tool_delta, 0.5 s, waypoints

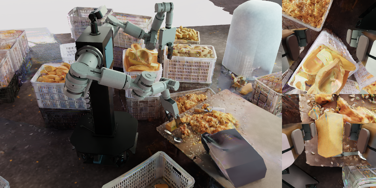R 270 1323 1525, 28 95 14, 54 -4 -84, 82. L 200 952 1905, -4 100 2, -78 -2 -63, 102. Camera 1675, 0 56 83, 100 0 0

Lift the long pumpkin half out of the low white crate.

R501502494500501500519 L501500500500500500500
